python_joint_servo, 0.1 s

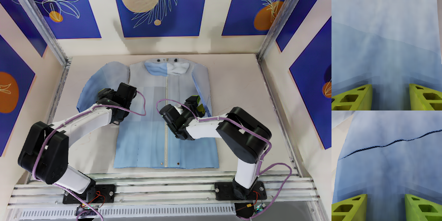R joints 48 107 51 8 85 -81, 358 -169 129, 77 -63 -7, 45 45 77, 34. L joints -29 91 56 -23 -53 39, 378 255 144, 67 55 -50, -38 -33 -87, 34. Camera -116 -7 857, 51 0 -86, -2 -100 -1
right.servo_j([0.832, 1.860, 0.885, 0.141, 1.485, -1.408])
right.gripper.move(0.034)
left.servo_j([-0.500, 1.583, 0.985, -0.394, -0.925, 0.685])
left.gripper.move(0.034)

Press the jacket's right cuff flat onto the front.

right.servo_j([0.839, 1.894, 0.854, 0.495, 1.474, -1.705])
right.gripper.move(0.023)
left.servo_j([-0.508, 1.584, 1.004, -0.416, -0.956, 0.700])
left.gripper.move(0.000)
